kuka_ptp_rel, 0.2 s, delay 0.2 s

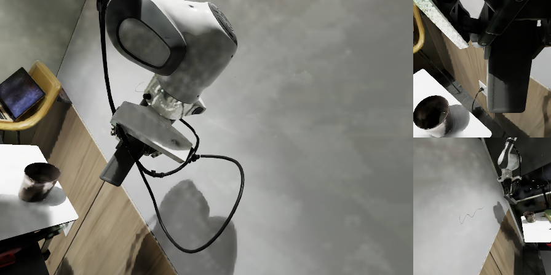R joints 9 -12 -31 -143 23 133 -86, 452 -111 268, 18 33 -93, 76 -64 -8, 49. Camera 146 -447 510, 84 49 -25, 54 -65 53

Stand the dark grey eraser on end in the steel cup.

PTP_REL {A1 -1.67, A2 0.54, A3 0.13, A4 -1.36, A5 2.72, A6 -4.19, A7 -9.59}
GRIP(8.7)
